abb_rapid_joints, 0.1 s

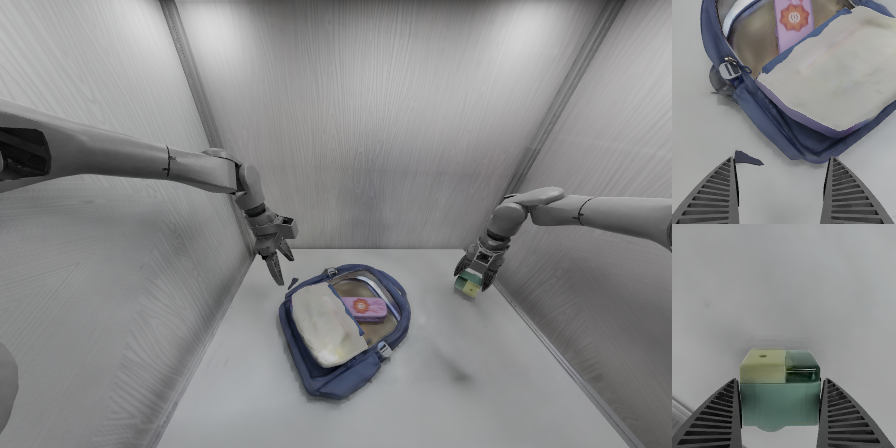R joints 40 -67 -112 -69 -18 35 57, 533 -498 84, 10 -9 -99, 73 68 1, 88. L joints -69 51 135 -104 -40 26 -54, 506 199 180, 1 -19 -98, -99 12 -3, 98. Base. Camera 45 26 675, 83 0 -55, -1 -100 0
T_ROB_R: MoveAbsJ [40.0,-67.2,-112.4,-68.9,-18.0,35.5,57.1], vmax, fine, tool0;
T_ROB_R: g_MoveTo 87.5;
T_ROB_L: MoveAbsJ [-69.3,51.1,135.0,-104.2,-40.3,26.4,-53.7], vmax, fine, tool0;
T_ROB_L: g_MoveTo 97.8;
Set_base [0.0,0.0,0.0];

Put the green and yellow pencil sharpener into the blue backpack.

T_ROB_R: MoveAbsJ [43.7,-69.7,-111.6,-77.2,-18.5,34.7,60.2], vmax, fine, tool0;
T_ROB_R: g_MoveTo 82.4;
